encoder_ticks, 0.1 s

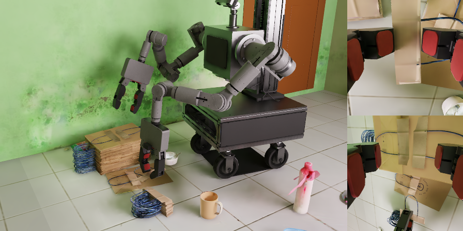R joints 150 -94 54 93 26 -119 -56, 548 -250 327, 39 10 -92, -89 -22 -40, 106. L joints -128 -105 137 -58 -17 89 -67, 515 160 99, 9 -6 -99, 27 -96 8, 21. Camera 933 1683 994, -32 -89 -34, -94 34 0
3755,982,2663,3102,2349,689,1408,106,593,850,3609,1387,1860,3056,1290,21

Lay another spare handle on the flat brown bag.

3755,982,2663,3102,2349,689,1408,105,596,848,3607,1399,1842,3025,1435,12
